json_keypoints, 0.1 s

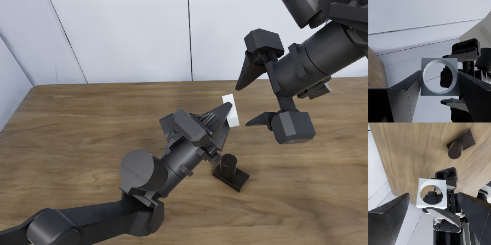R 261 -12 240, 23 53 -81, -90 -19 -39, 68. L 265 17 212, 58 -72 38, -35 20 91, 42. Camera -62 65 551, 67 8 -74, 4 -100 -6
{"right": {"points": [233.0, -75.5, 337.4, 300.8, -3.3, 256.7, 221.4, -20.1, 222.8]}, "left": {"points": [195.1, 103.0, 165.6, 254.2, 23.4, 240.0, 276.2, 10.9, 183.3]}}

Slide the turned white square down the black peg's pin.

{"right": {"points": [235.3, -73.1, 341.7, 302.9, -2.6, 259.2, 221.4, -16.5, 227.8]}, "left": {"points": [195.1, 103.0, 165.5, 261.6, 19.1, 220.6, 268.7, 15.1, 202.4]}}
